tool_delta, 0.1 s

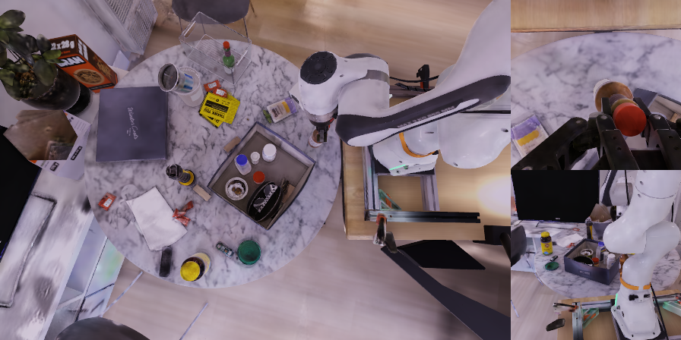R 219 761 269, 29 96 -2, -7 0 -100, 27. Camera 996, 0 98 18, 100 0 0

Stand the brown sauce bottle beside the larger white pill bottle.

R496523433500496502473
